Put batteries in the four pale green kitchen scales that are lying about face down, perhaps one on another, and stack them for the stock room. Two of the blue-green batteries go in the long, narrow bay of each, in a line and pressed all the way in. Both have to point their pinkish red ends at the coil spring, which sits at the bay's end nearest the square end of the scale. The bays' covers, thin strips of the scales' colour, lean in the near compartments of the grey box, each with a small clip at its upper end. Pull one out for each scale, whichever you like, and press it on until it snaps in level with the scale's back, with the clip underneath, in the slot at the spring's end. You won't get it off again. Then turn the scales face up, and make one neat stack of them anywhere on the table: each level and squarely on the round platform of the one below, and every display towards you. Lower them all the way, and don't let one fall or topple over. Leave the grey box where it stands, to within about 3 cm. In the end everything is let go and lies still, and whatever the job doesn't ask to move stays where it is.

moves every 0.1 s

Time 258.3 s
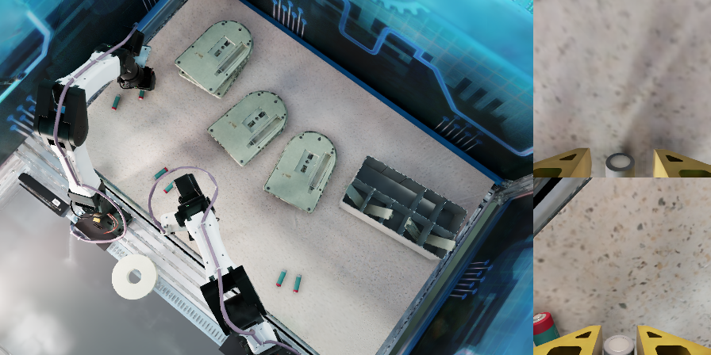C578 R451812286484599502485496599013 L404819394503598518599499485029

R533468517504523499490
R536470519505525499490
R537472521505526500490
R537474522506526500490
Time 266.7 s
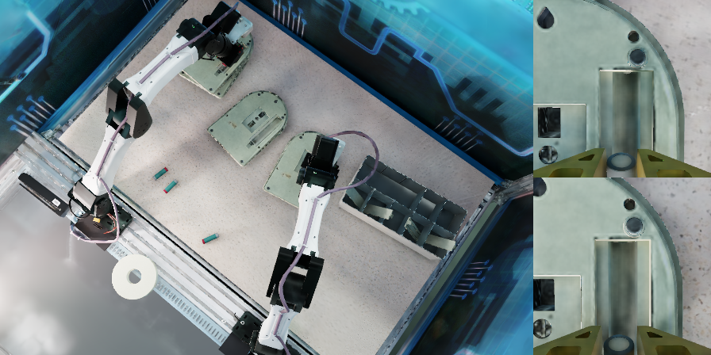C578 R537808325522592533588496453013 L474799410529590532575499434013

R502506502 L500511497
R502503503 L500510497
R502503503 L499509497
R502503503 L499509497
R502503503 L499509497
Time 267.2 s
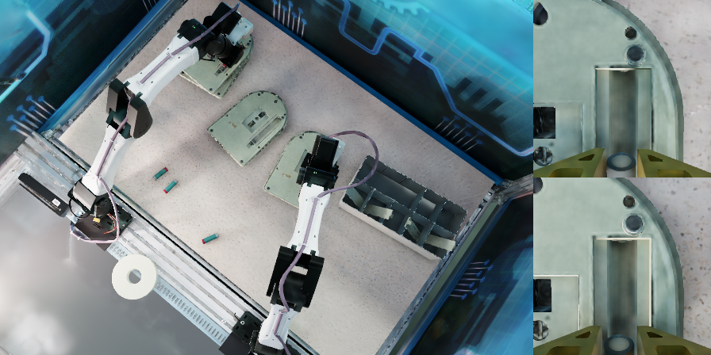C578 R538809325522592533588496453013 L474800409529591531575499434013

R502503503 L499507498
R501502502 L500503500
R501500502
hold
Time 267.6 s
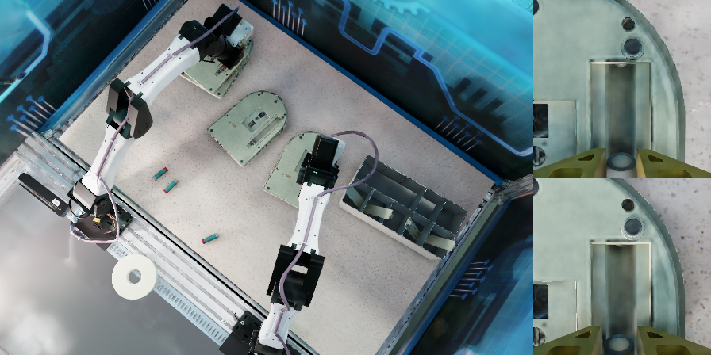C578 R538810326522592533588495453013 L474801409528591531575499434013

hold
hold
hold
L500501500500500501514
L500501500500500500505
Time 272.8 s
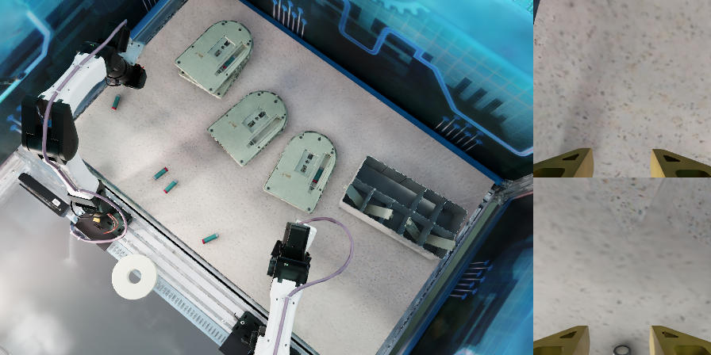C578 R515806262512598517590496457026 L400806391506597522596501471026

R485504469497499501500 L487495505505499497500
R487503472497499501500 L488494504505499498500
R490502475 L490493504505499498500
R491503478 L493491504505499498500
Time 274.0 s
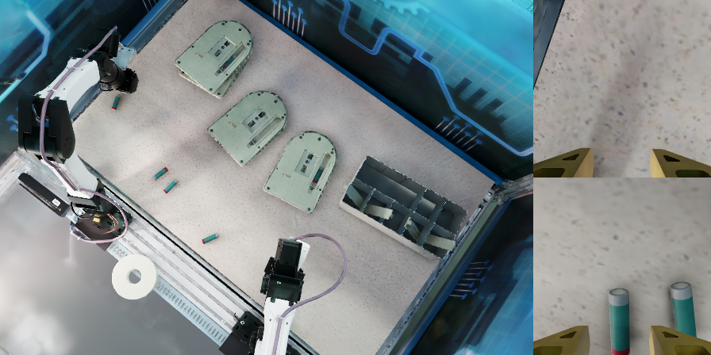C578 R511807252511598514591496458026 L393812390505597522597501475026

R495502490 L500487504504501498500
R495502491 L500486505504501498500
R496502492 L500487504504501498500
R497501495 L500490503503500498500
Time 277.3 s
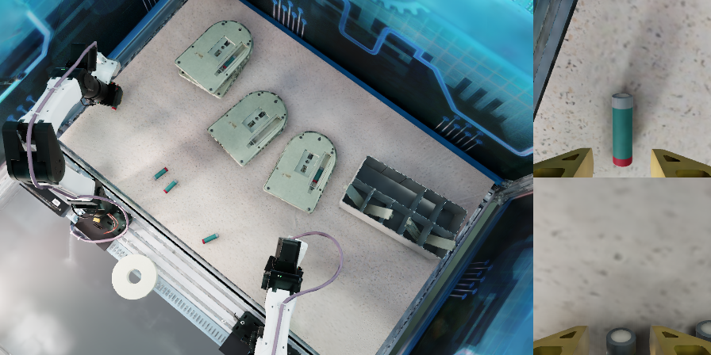C578 R511818253510599512591496460026 L384808379507596525597500474026

hold
hold
hold
R500500499499500500481
R500500499499500500481
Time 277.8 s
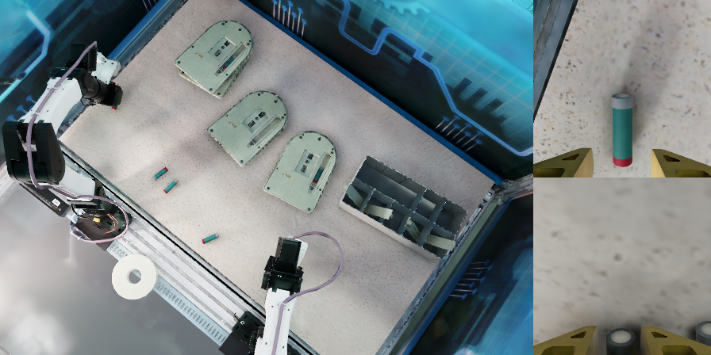C578 R511818253510599512591496460015 L384808379507596525597500474026

R500500499500500500490
R500500499500500500494
R500500499500500500495
R500500499500500500495
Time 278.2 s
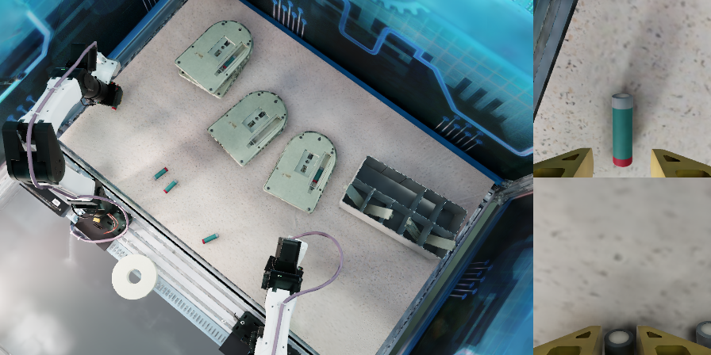C578 R511818253510599512591496460013 L384808379507596525597500474026

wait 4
R502486506
R505473513502500499490
R508461520504500499490
R511457528505501498490
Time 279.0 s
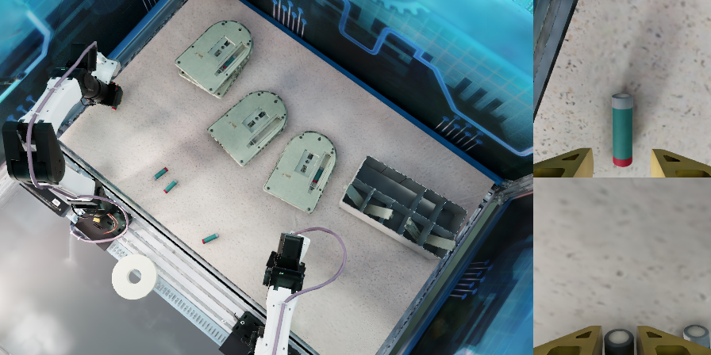C578 R513812258511598516591496459013 L384808379507596525597500474026

R512460530505501498490
R512464530503500498490
R513471531502500498490
R514474534503500498490
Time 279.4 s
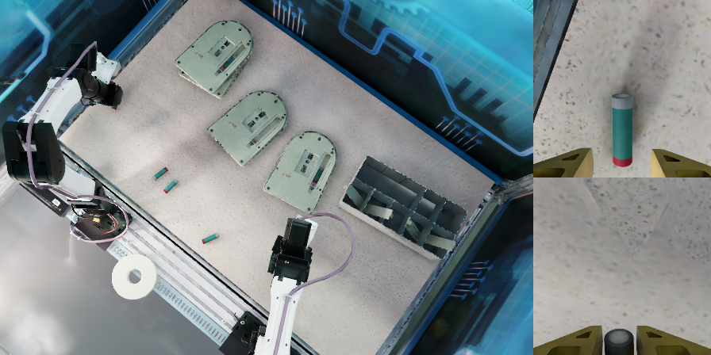C578 R516802268513597521591497458013 L384808379507596525597500474026

R515475536504501497490
R516479539504501497490
R518482542505501497490
R519486544505501497490
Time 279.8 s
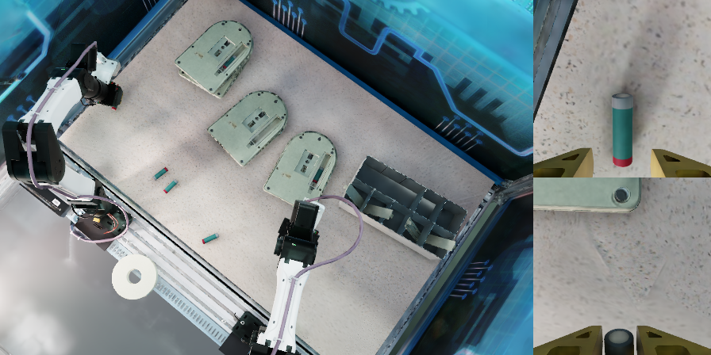C578 R521798279514596524590498457013 L384808379507596525597500474026

R519489546506501496490
R520489550508500495490
R521489554510500495490
R523489557511501494490
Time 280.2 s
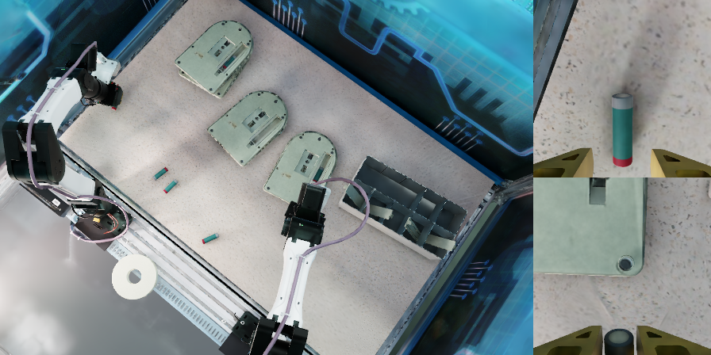C578 R525798291515595526590498457013 L384808379507596525597500474026

R524489558511501494490
R524488559511502494490
R525489558511502493490
R525491558511502493490
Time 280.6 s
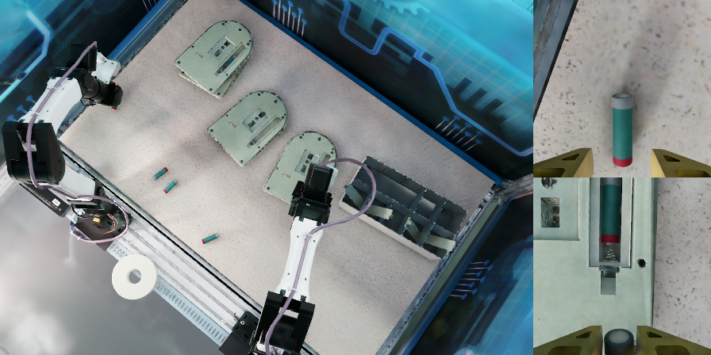C578 R530798305517593532590499456013 L384808379507596525597500474026

R526492557511502493490
R526495557511502493490
R527496556511503492490
R525497554511503492490
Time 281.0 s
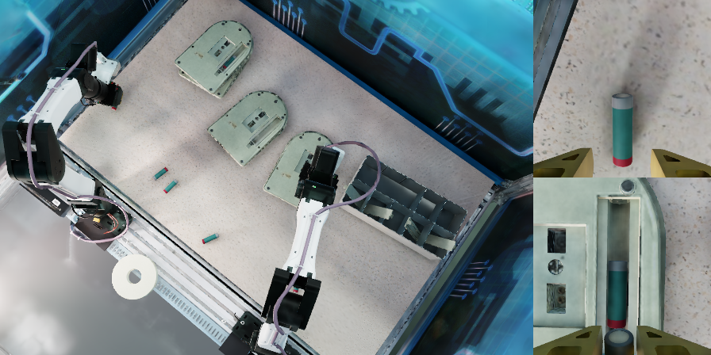C578 R535801319519591537589499455013 L384808379507596525597500474026

R521495543509502493490
R519495537509502493490 L501508504
R517495533508502494490 L502515507
R517496533508502494490 L503520510
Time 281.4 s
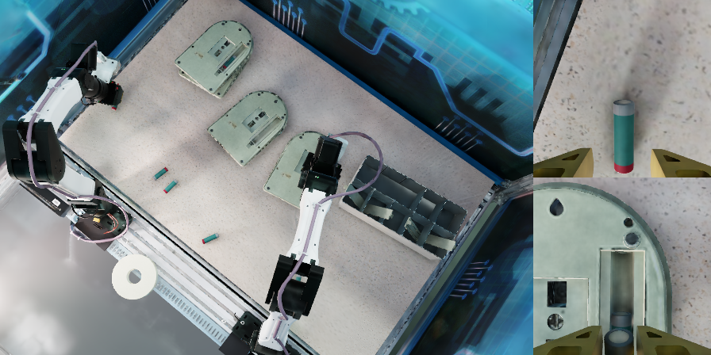C578 R538803326521589540589499455013 L384809381507596526597500474026

R516497531508502494490 L503523509
R515497528507502494490 L503520508
R514495526507502494490 L503516507
R514493525507502494490 L503514506
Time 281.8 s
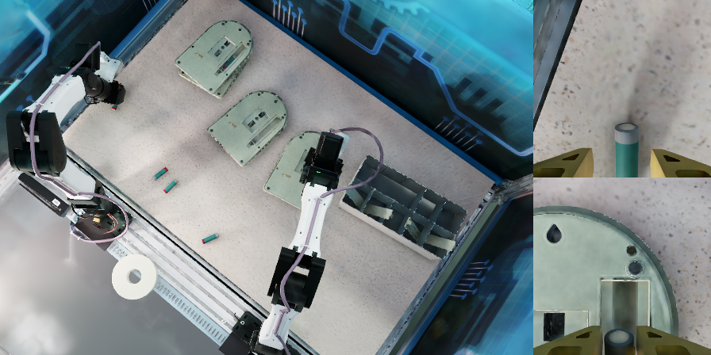C578 R540805330522588541589499454013 L384813383507596526597500474026

R514493524507502494490 L504515505
R513494523506502495490 L503516504
R513494524506502495490 L503516504
R512494521506502495490 L503513502
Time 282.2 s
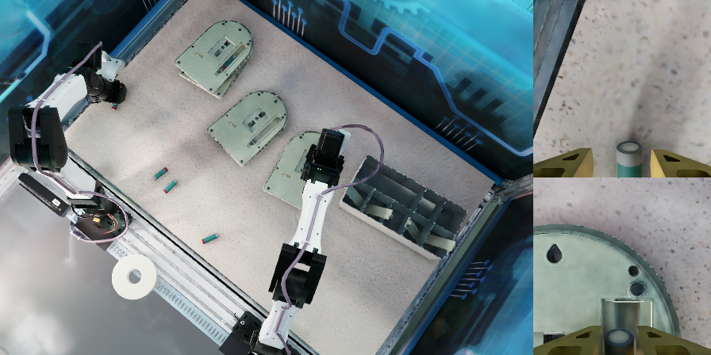C578 R541806333523588542589499454013 L384816385507596526597500474026

R511493518506502495490 L503510501
R510492515505502495490 L503508500
R510492515505502495490 L503508499
R510493515505502495490 L503507498
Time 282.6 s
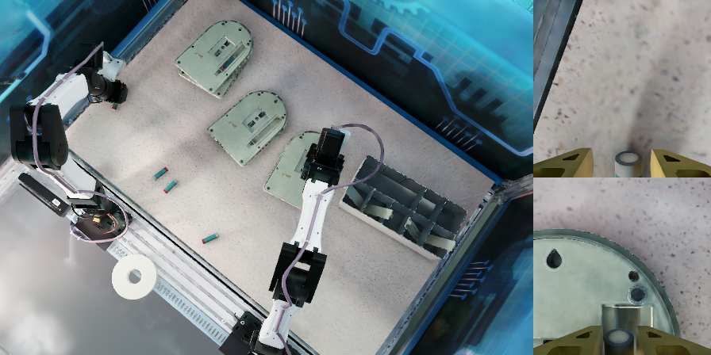C578 R541806334524587543589499454013 L385817385507596526596500474026

R510493515505502495490 L502504498
R508493513505502496490 L500502499
R505495509503501497490
R503496505
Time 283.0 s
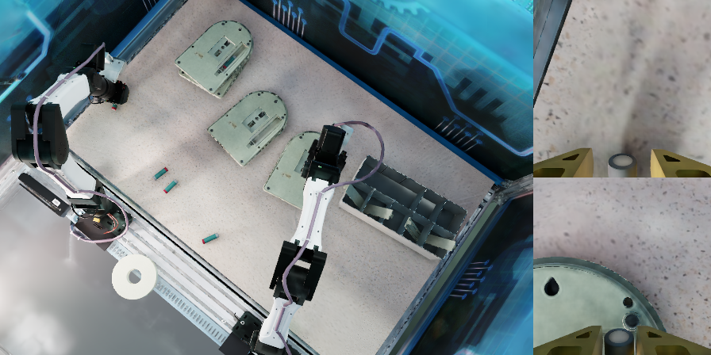C578 R544804337527585546588497452013 L385818385507596525597500474026

R501499503
R499501500
R498502499
R498502499
R498501499
R498501499
R498501499
R498501499
R498501499
R499501499
R499501499
R499501499
R499501499
R499501499
R499501499
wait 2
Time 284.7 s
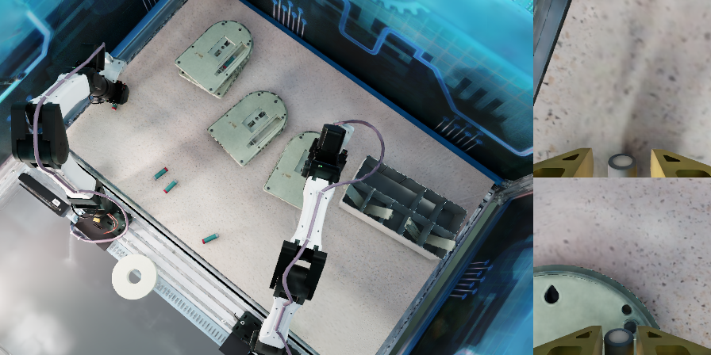C578 R544804338528584546588497452013 L385818385507596525597499474026

R499501499 L500500500500501499480
L500500500500501499480
L500500500500501500491
L501500500500501500495
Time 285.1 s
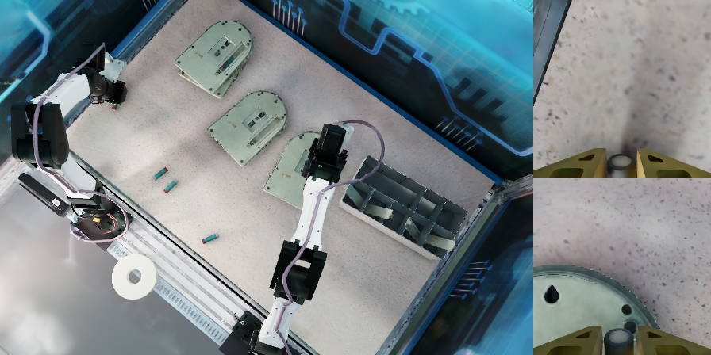C578 R544804338528584546588497452013 L385818385507596525597499474013

L501500500500501500495
L500500500500501500495
hold
hold
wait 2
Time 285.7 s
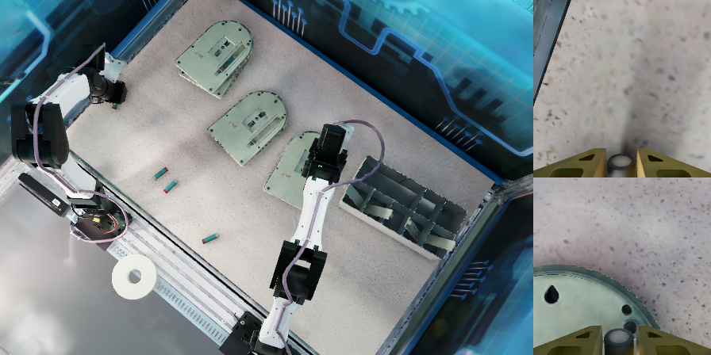C578 R544804338528584546588497452013 L385818385507596525596500474013

L507486502501501500490
L513473504502502499490
L517459506503502499490
L515458509504502499490
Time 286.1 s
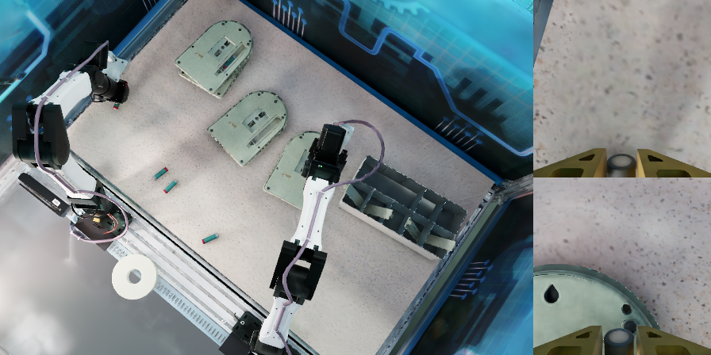C578 R544804338528584546588497452013 L388815385508597524595500470013

L518452511506502499490
L521451510506502499490
L526448509506502498490
L521455507506501499490
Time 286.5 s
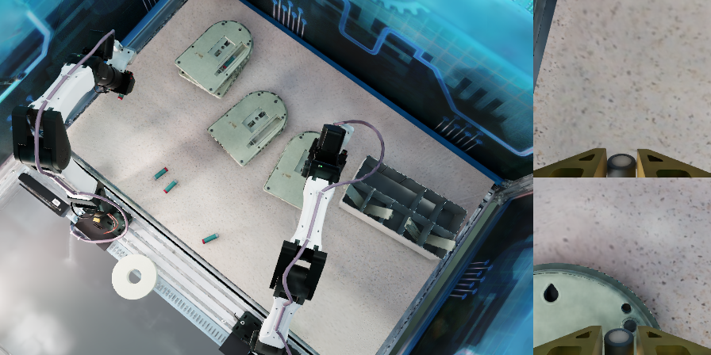C578 R544804337528584546588497452013 L395805389510596527593500464013

L521455507507500498490
L524455508506501498490
L529451510507501498490
L524456510507501498490
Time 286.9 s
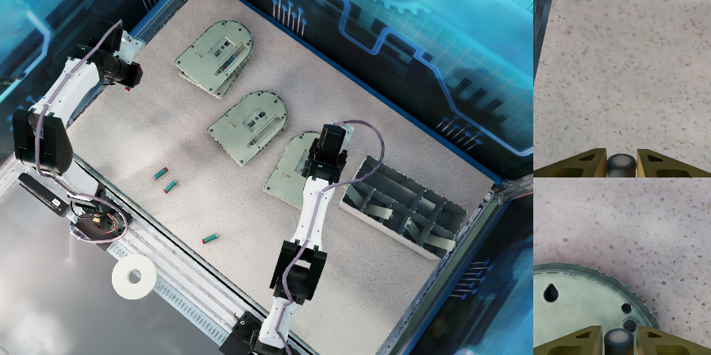C578 R544804337528584546588497452013 L404796392514594531591500460013

L525463509506500498490
L527468508505500499490
L534466512506501498490
L529473512505500498490
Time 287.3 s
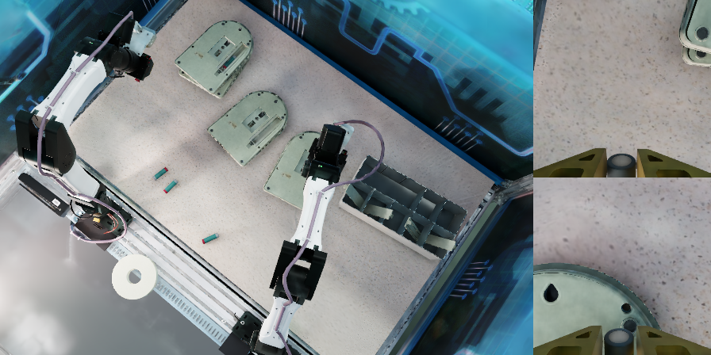C578 R544804337528584546588497452013 L414787394517592536589501455013

R500503500 L528482512504500498490
R500505499499500501490 L531489512503500499490
R500508499 L539489515504501499490
R500508499498500501490 L533488514505500498490
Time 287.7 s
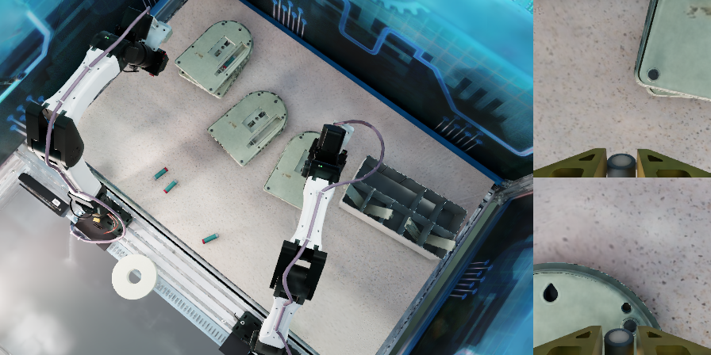C578 R544804337528585545588497452013 L425786397520591536587501450013

R500510499 L532487515505500497490
R500510499497500501490 L533487518506499497490
R500509499 L540486523508500496490
R501507500 L535488518507500496490
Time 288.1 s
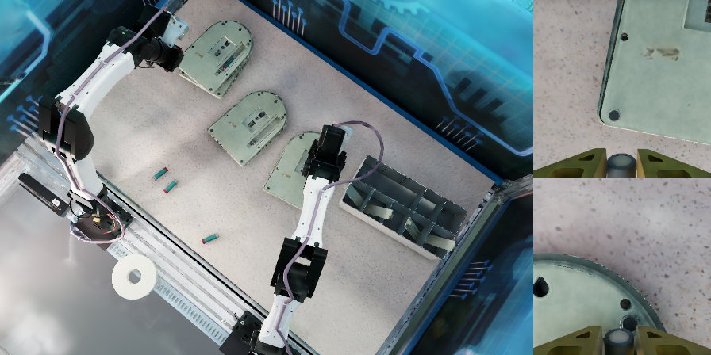C578 R544807337527586543588496452013 L435787400522590537585501447013

R501505501 L536488518507501496490
R501505501499500501490 L538485523508500495490
R501507500 L544484526510501494490
R501507501 L538486521508500494490
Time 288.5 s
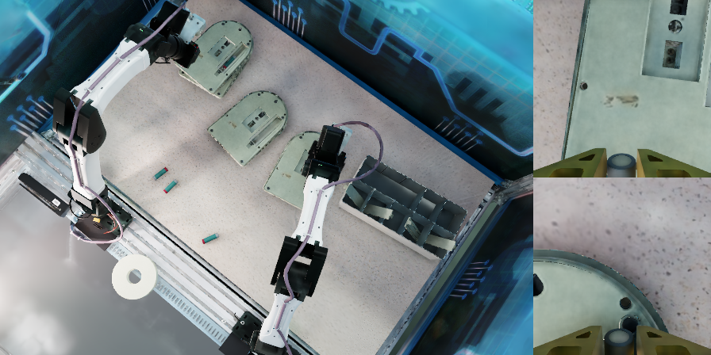C578 R544809336527587542588496452013 L447787404526589538582501443013

R501503501 L538489520508501494490
R501503501 L539489523508501494490
R501503501 L545490525509501493490
R501503501 L539490521508501494490
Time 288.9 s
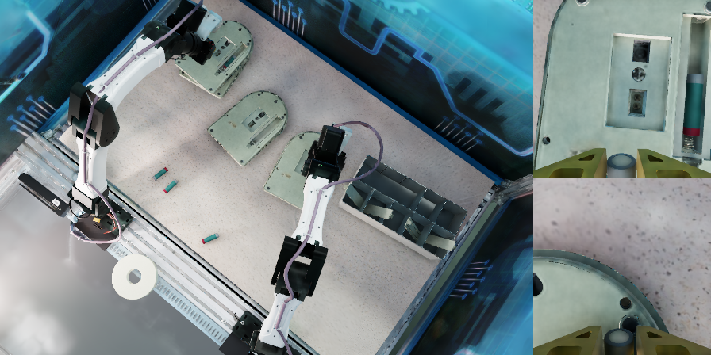C578 R544809336527587542588496452013 L458789408530587540579501439013

R500503500499500501490 L539492519508501493490
R499503498 L540493521508501493490
R499503497498500501490 L544495524509501492490
R499503497 L540494521508501492490
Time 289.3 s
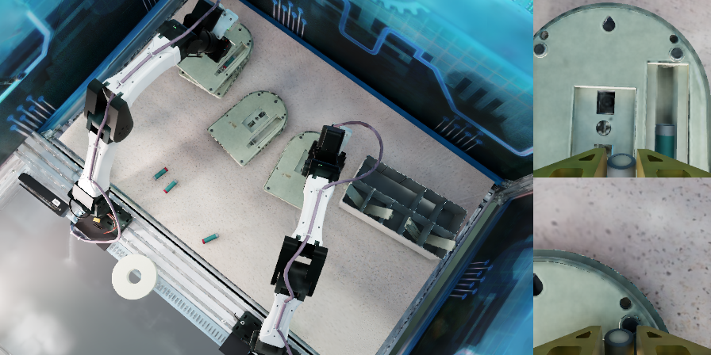C578 R544809336527587542588496452013 L468792412534585541577501436013

R498503496497500502490 L535496517507501493490
R498503495497500502490 L530494516507500493490
R498504494497500502490 L528493517507500493490
R497503494497500502490 L526492515506500493490
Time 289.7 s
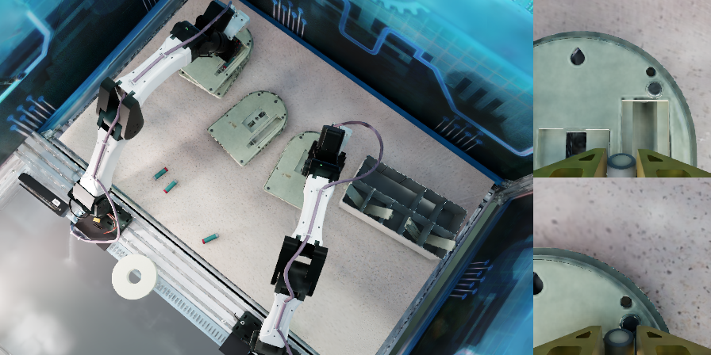C578 R544809336527587542588496453013 L475795415536583542575501434013

R497503494497500502490 L523491514506500493490
R497504494497500502490 L520490512506499493490
R497504494497500502490 L519490511505499494490
R497503493497500502490 L519489512506499494490
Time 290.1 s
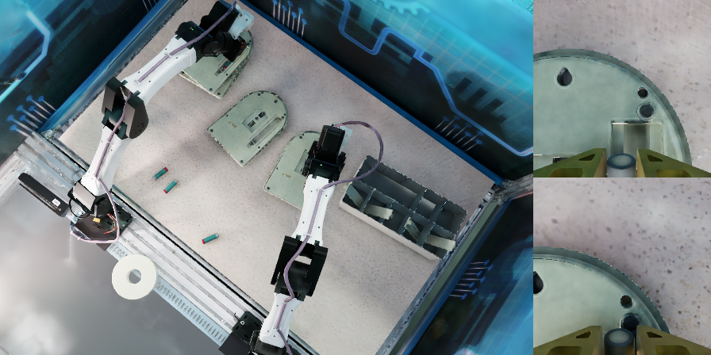C578 R544809336526587541588496453013 L478797416537582543575501433013

R497504493497500502490 L519490511505499494490
R497503494497500502490 L517493509504499495490
R498502495 L515492509504499495490
R499502496 L512492507504499495490
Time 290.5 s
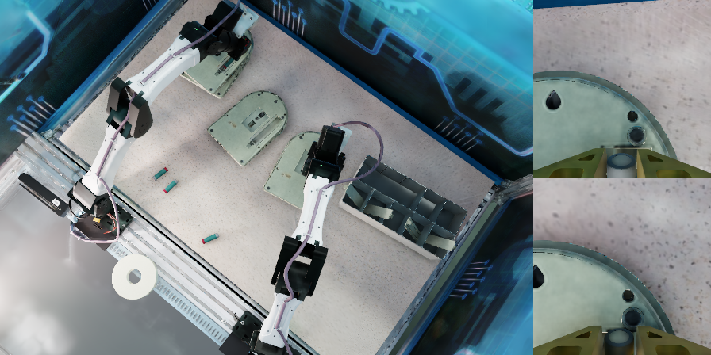C578 R543809336525588541588496453013 L481797417539581544574501433013

R500502497 L509491506503499496490
R499502497 L509492506503499496490
R500501497 L509492506503499496490
R500501497 L509492505503499496490
R500501497 L508492505503499496490
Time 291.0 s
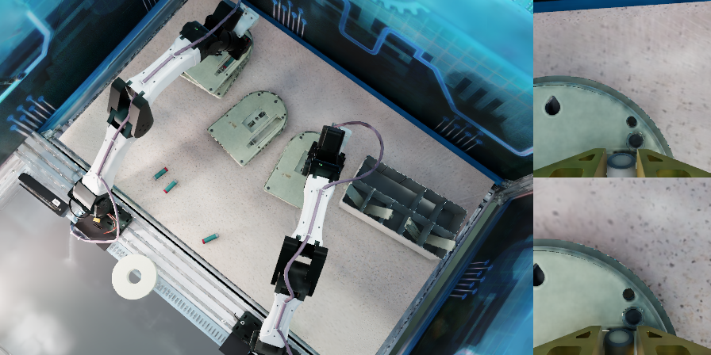C578 R543809335525588540588497453013 L482797418540580544574501433013

R500501498 L506492504502499496490
R500501498 L505493504502499497490
R500501498 L503494503
R500501498 L501497502
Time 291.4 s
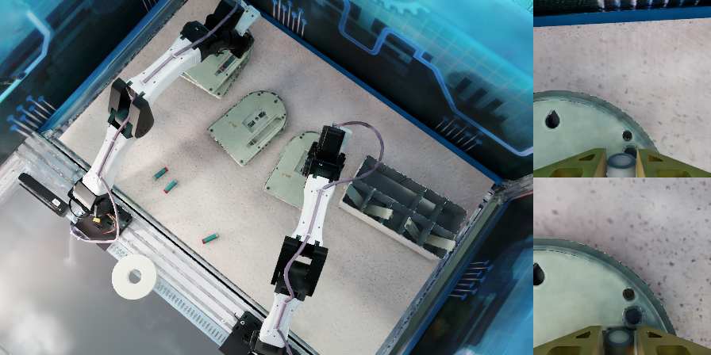C578 R543809335525588540588496453013 L484795419542578546575500433013

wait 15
L499505499
L498509499499499501490
L498513498498499502490
L498516498497499502490
L498520498497499503490
